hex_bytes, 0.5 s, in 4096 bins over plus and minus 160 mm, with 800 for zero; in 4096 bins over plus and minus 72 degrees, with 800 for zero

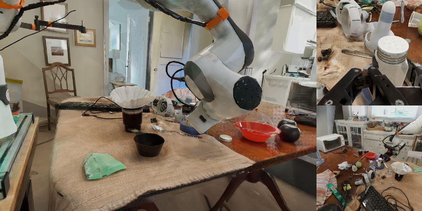R 147 174 681, -12 36 92, 99 5 10, 43. Camera 243, 1 22 98, 100 -6 0

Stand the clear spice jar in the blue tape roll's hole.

7FC8047FB8097F67FEF47
